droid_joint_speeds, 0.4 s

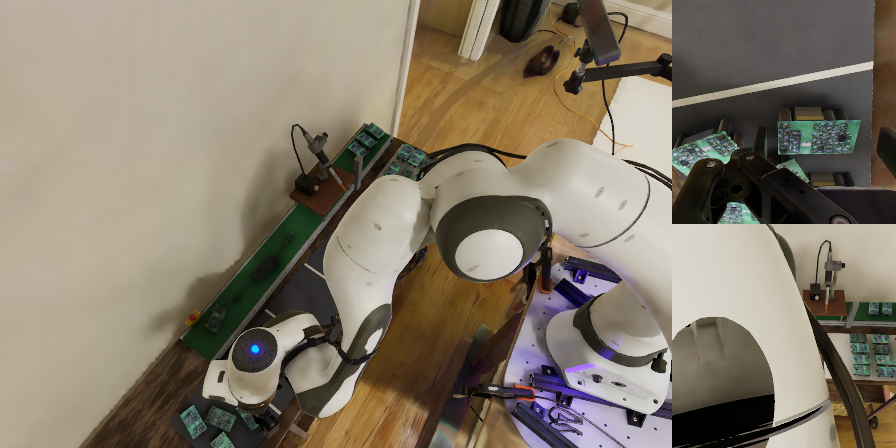R joints 12 65 27 -93 -45 160 -9, 512 453 40, 6 23 -97, -96 29 1, 81. Camera 311 430 993, 27 -43 -86, -85 -53 0

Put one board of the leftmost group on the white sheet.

[0.01, 0.00, -0.03, -0.03, -0.02, 0.05, 0.01, 0.08]
